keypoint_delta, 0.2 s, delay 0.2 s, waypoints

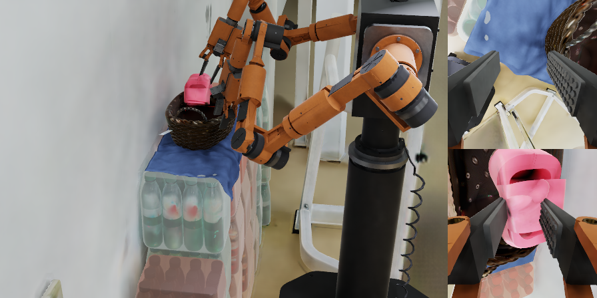R -54 835 2073, -39 92 1, -90 -39 17, 30. L -9 862 1823, -22 92 32, -31 -37 88, 47. Camera 1264, 0 47 88, 100 0 0

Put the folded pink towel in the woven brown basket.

R464570481527499496579531484 L500500500497498504500501496
